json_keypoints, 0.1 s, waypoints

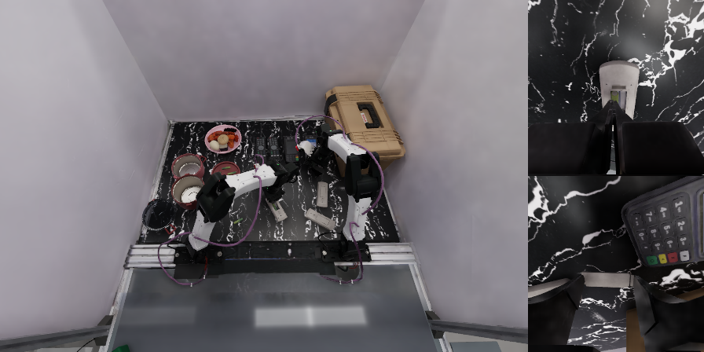R 396 -241 34, 9 18 -98, 89 -46 0, 61. L 223 -5 49, 19 14 -97, 44 -90 -4, 0. Camera -179 32 952, 50 0 -86, -1 -100 0
{"right": {"points": [384.4, -263.2, 151.8, 359.6, -222.6, 34.4, 431.7, -259.7, 34.4]}, "left": {"points": [200.3, -20.8, 166.1, 227.1, -13.6, 49.0, 218.3, 4.4, 49.8]}}

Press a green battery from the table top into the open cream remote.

{"right": {"points": [385.3, -262.9, 151.9, 362.9, -223.8, 34.4, 430.1, -258.2, 34.4]}, "left": {"points": [200.0, -19.0, 166.2, 227.5, -14.9, 49.1, 218.7, 3.0, 49.4]}}
